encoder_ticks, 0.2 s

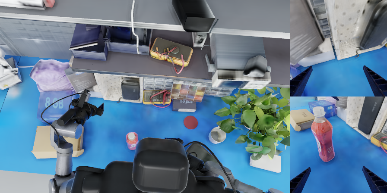R joints 5 -75 46 -145 6 13 -53, 224 -53 156, 47 79 -39, 86 -51 1, 103. L joints -3 30 23 -127 46 74 102, 437 324 192, 79 -19 -59, -27 -96 -4, 103. Camera -11 15 1320, 40 3 -91, 8 -100 1
2101,1197,2568,393,2115,2194,1449,103,2017,2388,2313,603,2572,2892,3207,103

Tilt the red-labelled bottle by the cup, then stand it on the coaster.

2007,1204,2637,401,2077,2219,1433,103,2017,2388,2313,603,2572,2892,3207,103
